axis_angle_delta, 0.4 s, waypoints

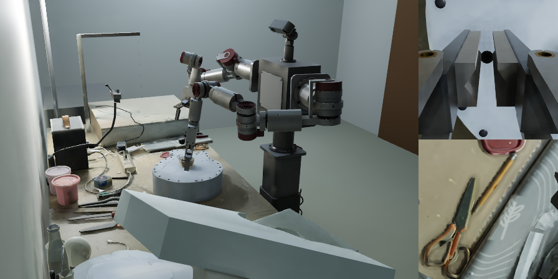R 312 -461 178, 28 3 -96, 62 -77 16, 82. L 450 51 152, 13 -9 -99, -39 -92 3, 8. Camera 943 1676 895, -32 -88 -34, -94 34 0

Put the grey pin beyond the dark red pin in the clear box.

left position: -2.9 -9.1 1.5; rotation: -0.47 -0.39 -0.79 13.3; gripper: 0.5
